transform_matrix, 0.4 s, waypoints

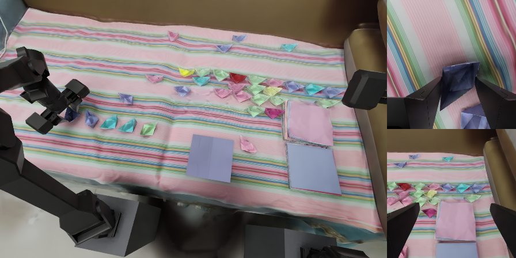R 349 -277 289, 77 2 -64, 1 -100 -2, 86. L 295 511 34, 7 18 -98, 92 -39 0, 40. Camera 52 45 600, 42 7 -91, 17 -99 0
right matrix: 0.639 0.007 0.769 0.349 -0.009 -1.000 0.016 -0.277 0.769 -0.017 -0.639 0.289; gripper: 0.086
left matrix: 0.379 0.923 0.074 0.295 0.904 -0.386 0.182 0.511 0.196 -0.002 -0.981 0.034; gripper: 0.040

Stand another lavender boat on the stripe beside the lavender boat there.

right matrix: 0.639 0.007 0.769 0.349 -0.009 -1.000 0.017 -0.277 0.769 -0.017 -0.639 0.288
left matrix: 0.382 0.921 0.075 0.295 0.903 -0.389 0.181 0.511 0.196 -0.002 -0.981 0.026; gripper: 0.056
